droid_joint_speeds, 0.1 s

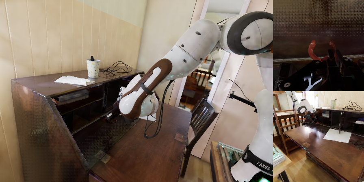R joints 19 36 -10 -118 37 186 -17, 689 31 78, 50 -6 -86, 13 99 1, 9. Camera 353 589 505, 32 -89 -33, -90 -39 17

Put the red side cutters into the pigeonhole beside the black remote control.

[0.15, 0.28, -0.01, 0.34, 0.01, 0.09, 0.11, 1.00]
